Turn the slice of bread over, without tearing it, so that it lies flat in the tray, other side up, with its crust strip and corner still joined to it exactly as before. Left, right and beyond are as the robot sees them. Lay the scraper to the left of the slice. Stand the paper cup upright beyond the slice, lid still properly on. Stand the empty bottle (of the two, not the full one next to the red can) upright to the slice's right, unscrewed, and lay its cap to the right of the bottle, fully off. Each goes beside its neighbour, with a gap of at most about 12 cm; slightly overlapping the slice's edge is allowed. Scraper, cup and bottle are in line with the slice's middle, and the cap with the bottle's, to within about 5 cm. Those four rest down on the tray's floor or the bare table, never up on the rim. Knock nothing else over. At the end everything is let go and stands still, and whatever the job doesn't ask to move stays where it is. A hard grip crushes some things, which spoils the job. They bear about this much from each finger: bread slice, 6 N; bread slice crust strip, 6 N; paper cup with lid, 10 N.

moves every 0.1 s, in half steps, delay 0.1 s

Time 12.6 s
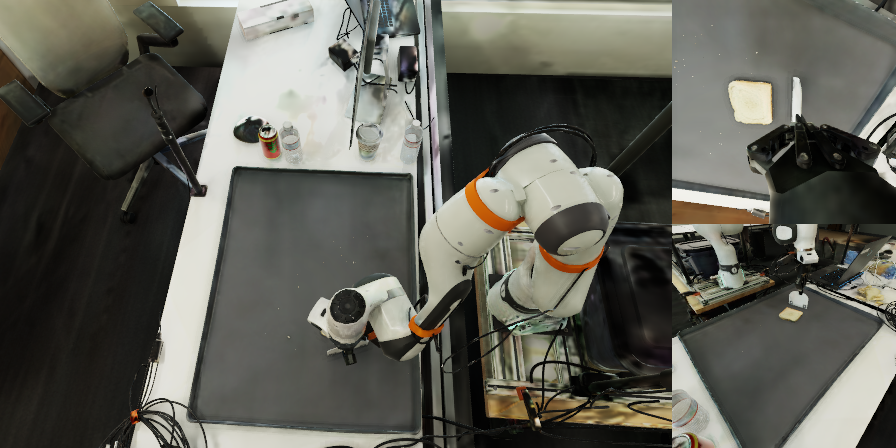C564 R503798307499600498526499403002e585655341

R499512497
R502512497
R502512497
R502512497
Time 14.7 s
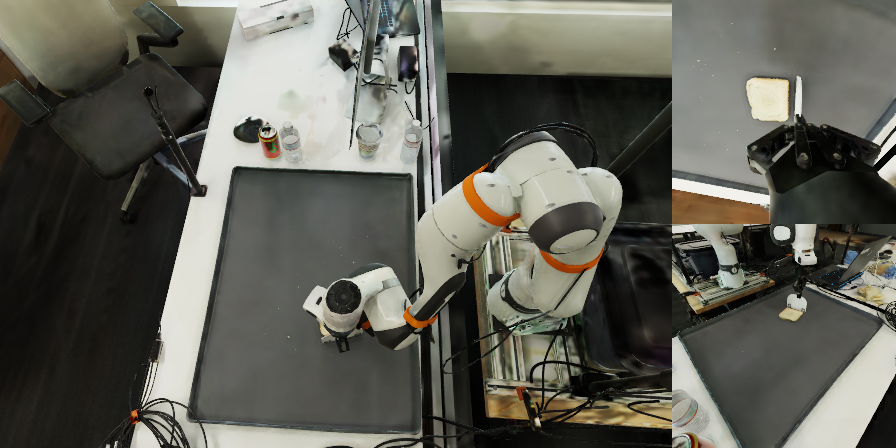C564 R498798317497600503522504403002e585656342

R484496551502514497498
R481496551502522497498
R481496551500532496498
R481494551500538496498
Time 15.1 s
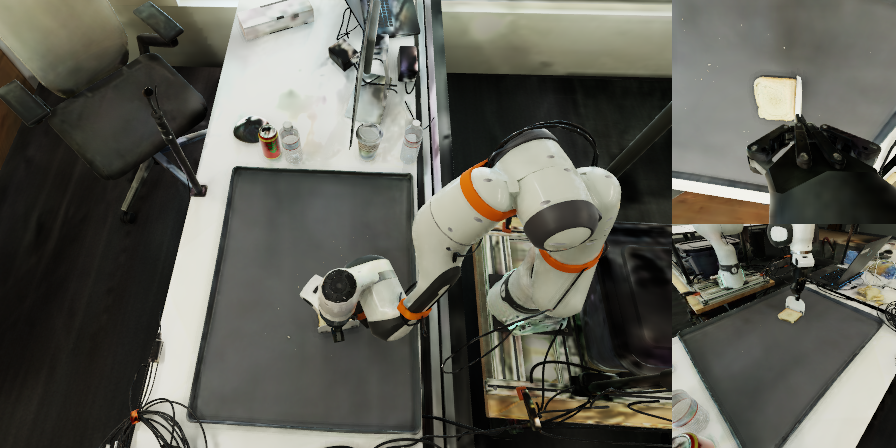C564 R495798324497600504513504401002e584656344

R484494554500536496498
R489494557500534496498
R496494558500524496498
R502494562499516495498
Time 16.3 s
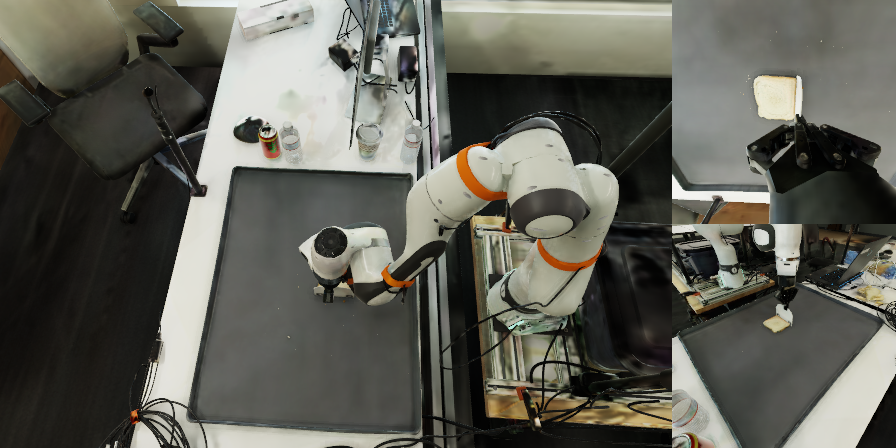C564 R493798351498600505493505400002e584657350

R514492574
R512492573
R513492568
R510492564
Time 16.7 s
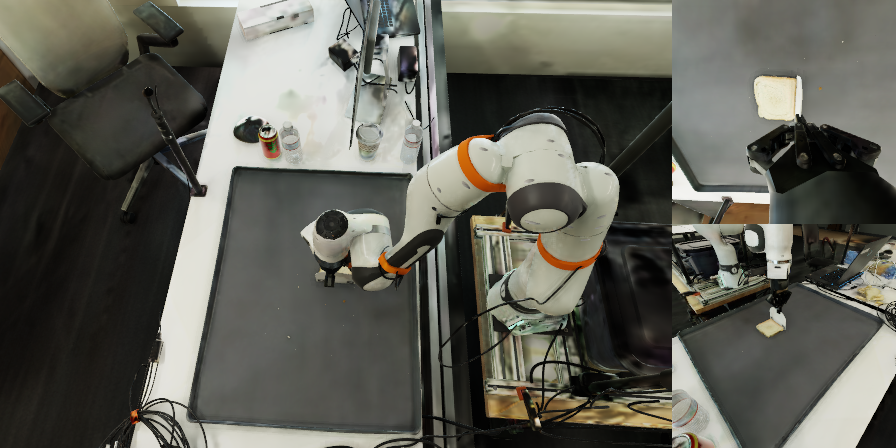C564 R494798361498600506493506400002e585657353

R510492562
R508492561
R505492561
R504492560
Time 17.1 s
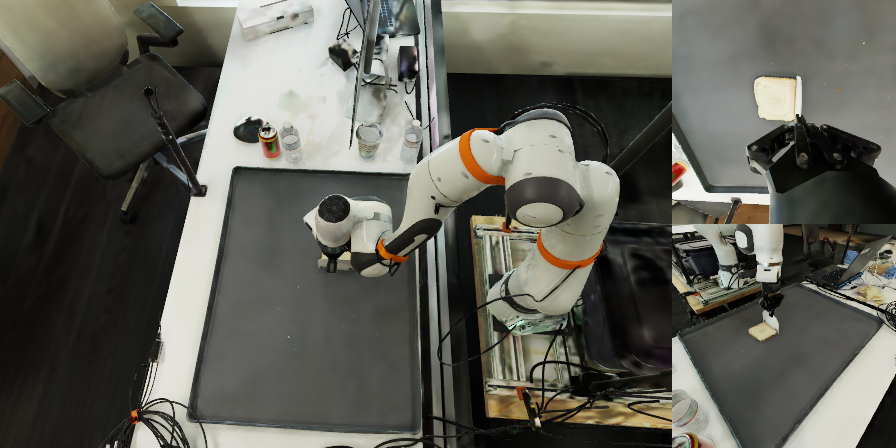C564 R496798372499600506493506400002e585657355

R502492559
R502492559
R502492559
R502492559
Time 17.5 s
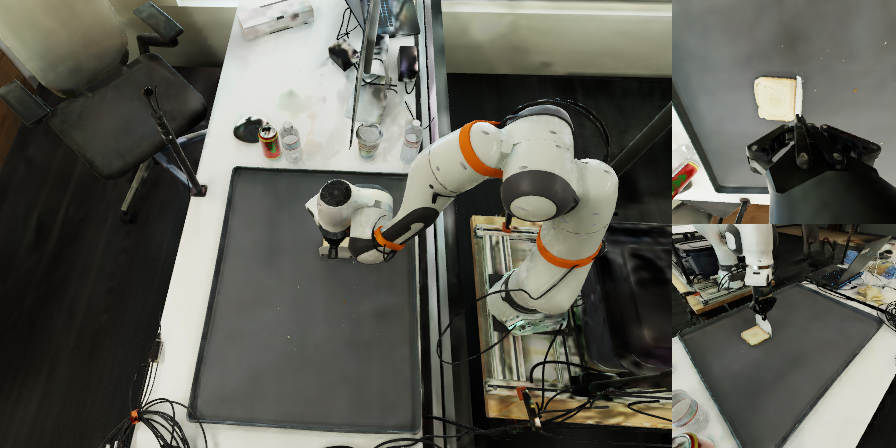C564 R496798382498600507493506400002e586658358

R502492559
R502492559494500499498
R503492558494498499498
R503492558495498497498
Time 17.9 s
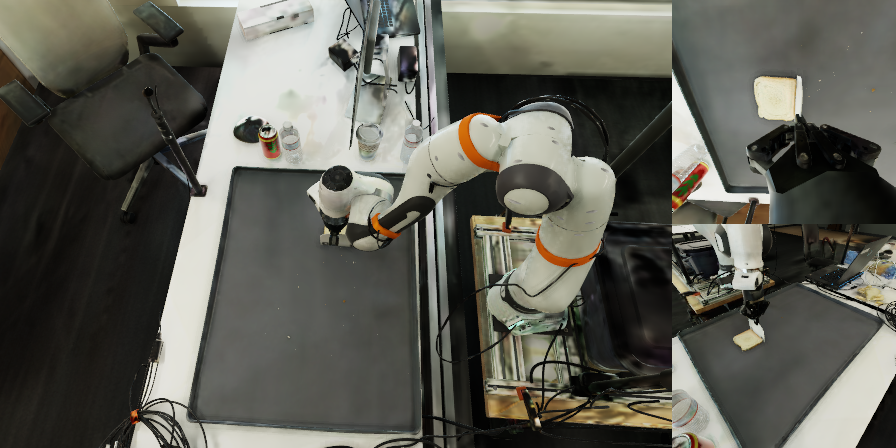C564 R497798391498600507492506400002e585659361

R505492559495498497498
R505492559493500496498
R506492560493500496498
R505492559492500498498
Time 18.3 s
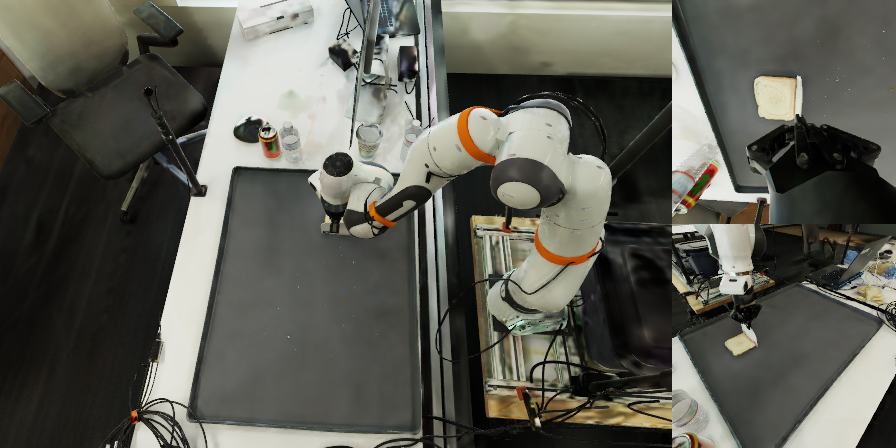C564 R497798401498600507492507401002e585660364

R505492559494498499498
R504492560494498499498
R505492559494498499498
R503492558492500498498
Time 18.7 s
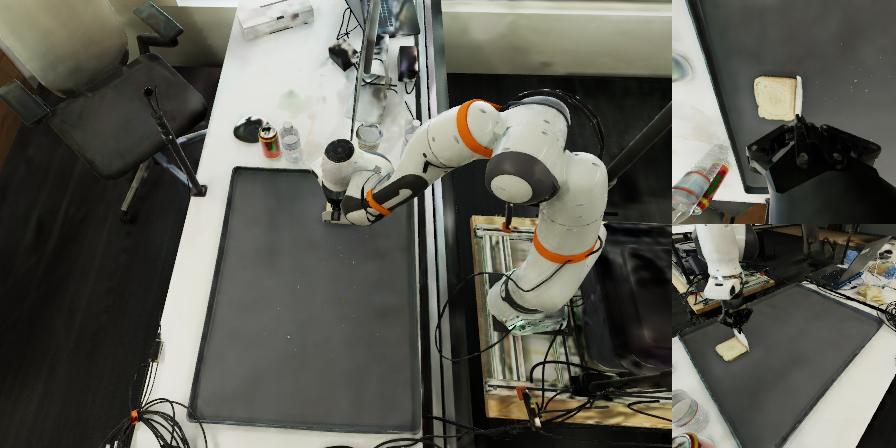C564 R498798411498600507493507401002e585662368

R503494558492500498498
R503492558492500498498
R501492552492498498498
R501494549492498498498
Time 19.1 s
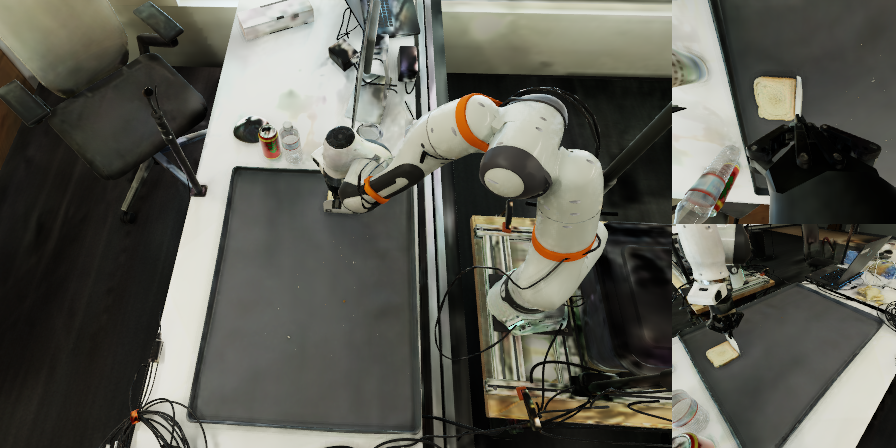C564 R499798421499600507492507401002e584663371

R499494541494498499498
R499494537493500500498
R499494529493500500498
R499492525491498499498
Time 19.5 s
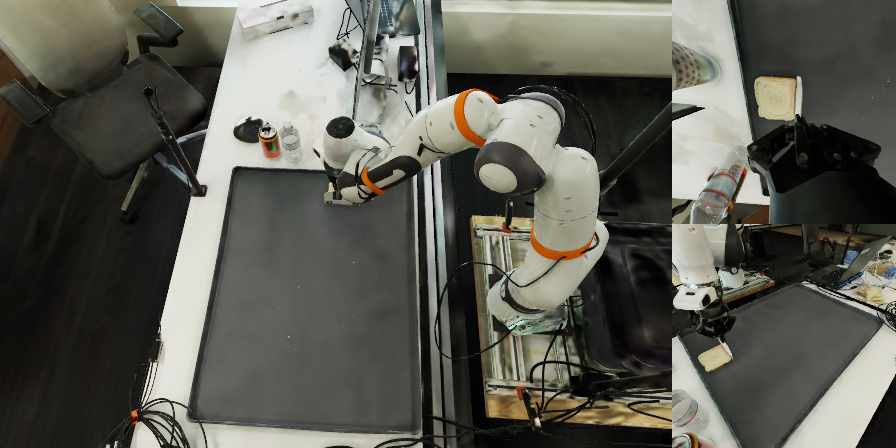C564 R499798427499600508492507401002e584665373

R499494521491498499498
R500494516491498499498
R498496511493500500498
R498498508493500500498
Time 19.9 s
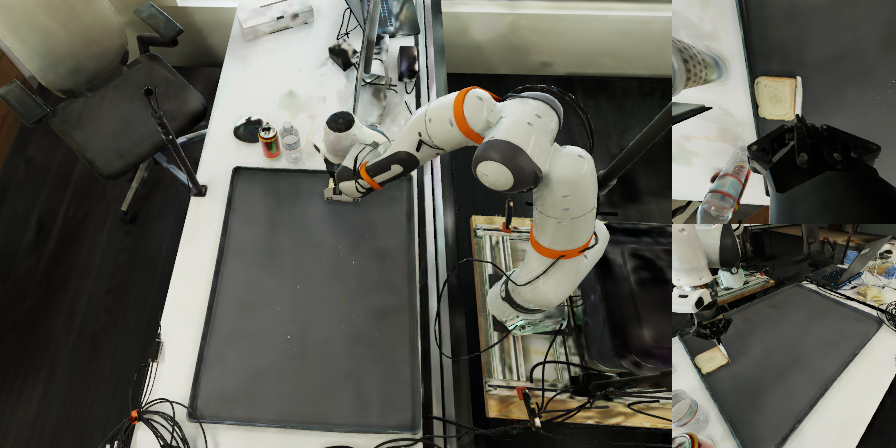C564 R500798430499600507493507400002e583666375

R498500508493500500498
R498500508493500500498
R498500508
R499500506
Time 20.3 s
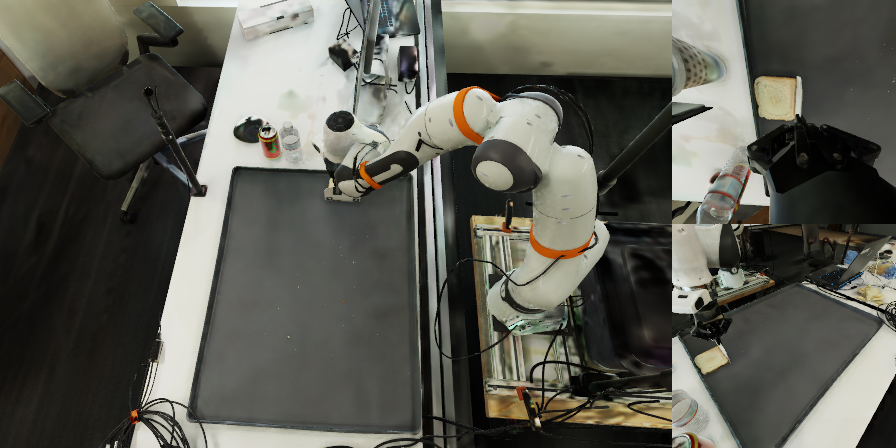C564 R500798430499600506493506400002e583666375

R499500506
R499500506
R499500506
R499500506
R499500506
R499500506
R499498506493500500498
R500494504490500501498
R498490499490502501498
R500484493490502501498
R502480478501504498498
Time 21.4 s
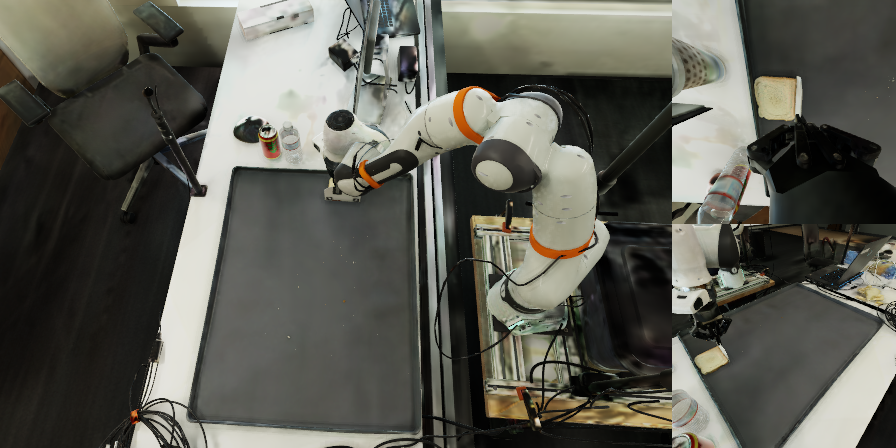C564 R500798430499600506492505400002e583666374

R504478465512506496498
R509480447533510492498
R513482431550512490498
R518488420562514490498
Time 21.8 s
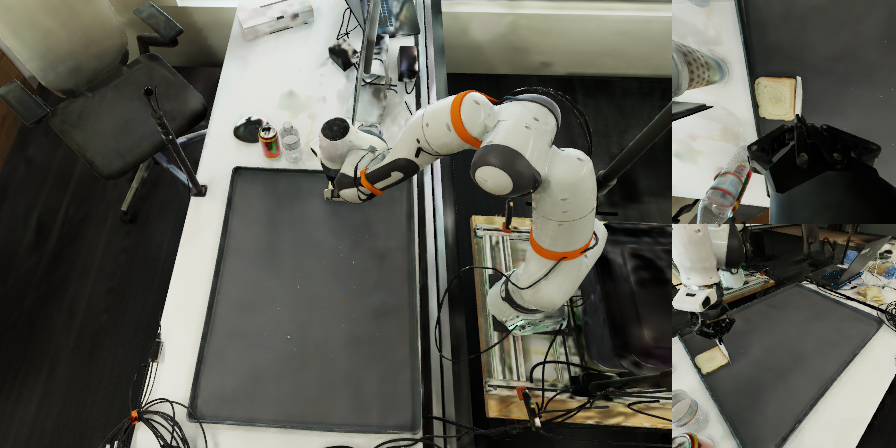C564 R499798427504598519490520402002e581665369

R524492417563514491498
R527496423563516491498
R530496434563516491498
R529498447566518491498
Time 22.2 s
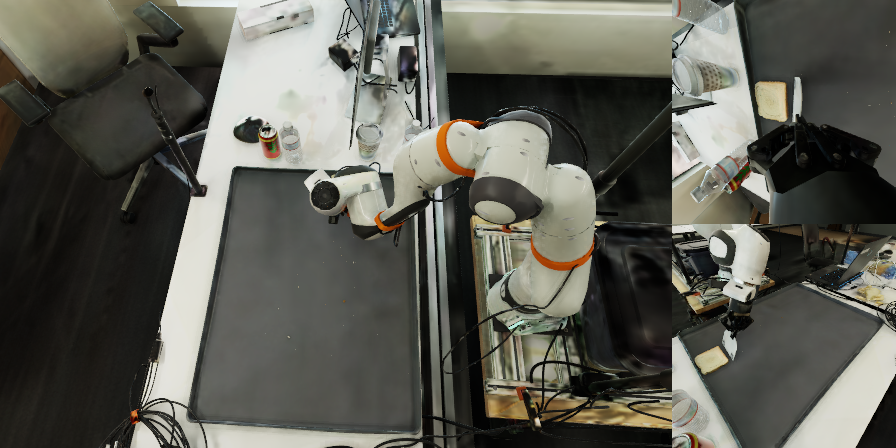C564 R500801414511585551488552415002e575665356

R524504456569518490498
R520512467566516491498
R512518477563516491498
R504520493551512493498
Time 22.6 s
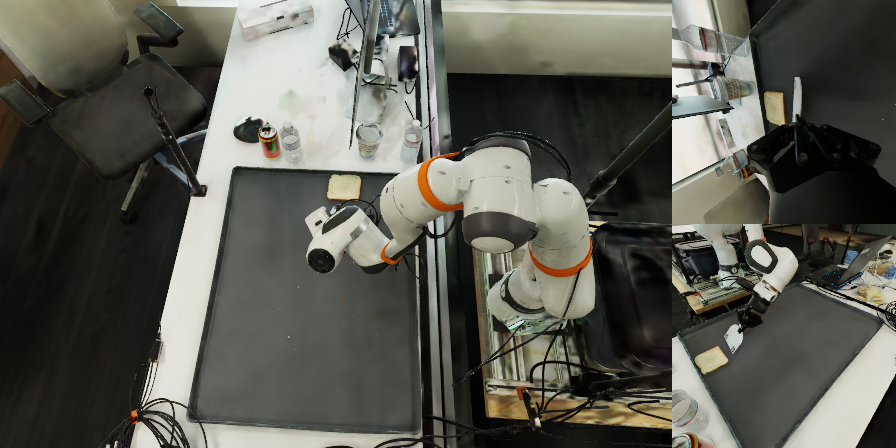C564 R504804406519564575487577438002e567669346

R499520506538510495498
R498514520523508497498
R498508527514508499498
R500502528507506500498
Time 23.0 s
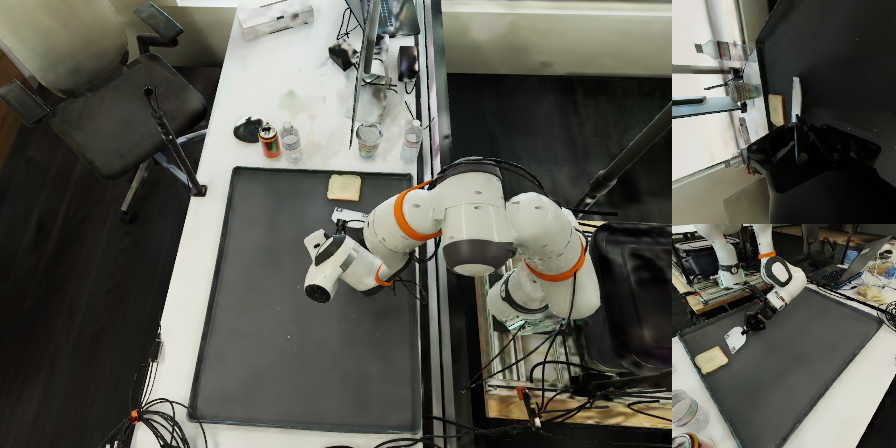C564 R504808405522552583487586450002e560677341

R501502529504506500498
R504504524503506499498
R506504517
R506502513
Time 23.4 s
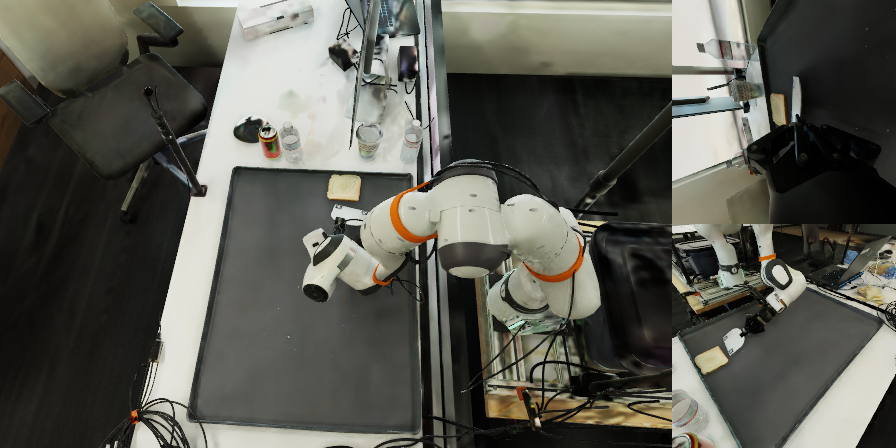C564 R504809407522550584487586451002e559678341

R506502513
R507502511
R507502511
R507502511
R507502511
R507502511
R507502509
R508502507
R506502501
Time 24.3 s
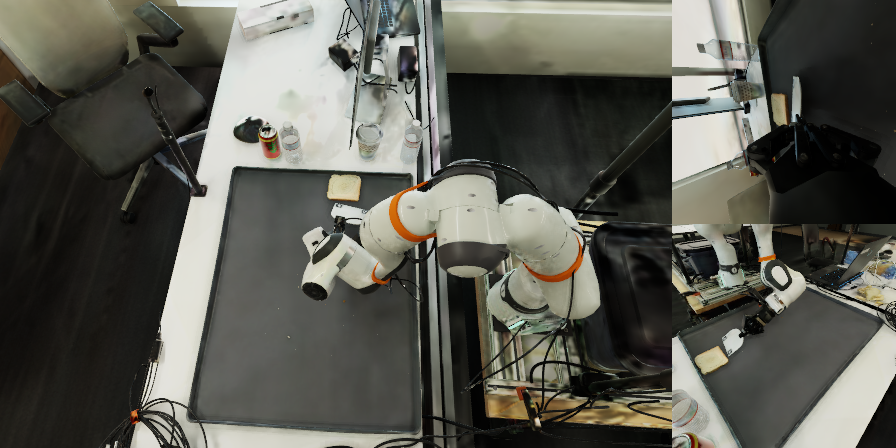C564 R504809409523550584486587452002e558678341

R505502499
R505502499
R505502499
R507502500
R506502501
R507500504
R508500507
R507500511
R508498514
R506498513
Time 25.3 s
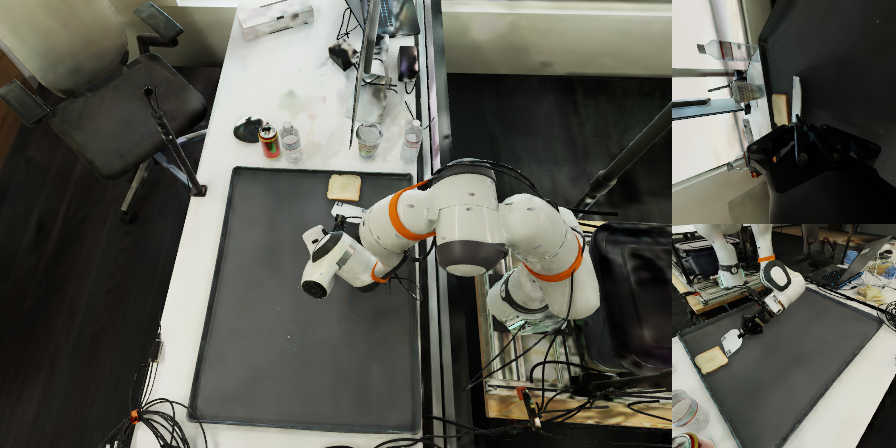C564 R504809410524550583486587452002e558679342

R504498512
R500496507
R500496507
R500496507
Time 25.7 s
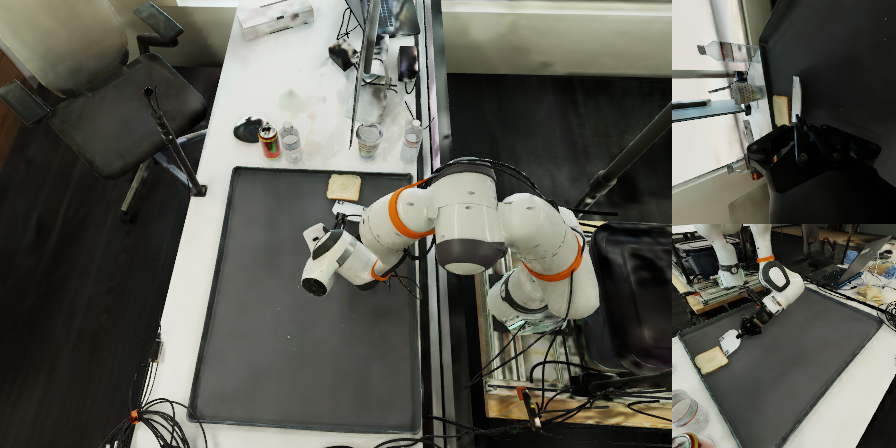C564 R504809411524550583485587453002e558679343

R500496507
R501498505
R501498505
R500496504
R500496504
R500496504
R500496504
R501496505
R501494505499498502498
R501488505500498504498
R504484505500498507498
R506478506502498513498
R509472505504500516498
R510464506507500523498
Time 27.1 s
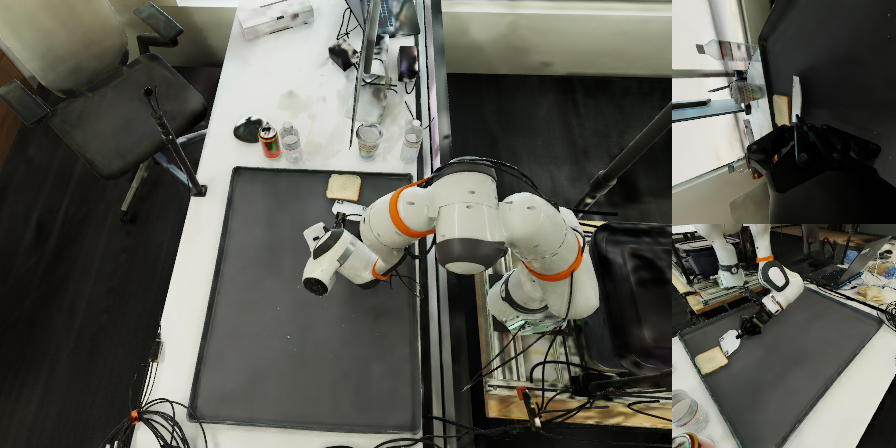C564 R504808412522550584484587453002e559678343

R514460508507500527498
R514458511509498528498
R516458512509498531498
R520460514508494526498
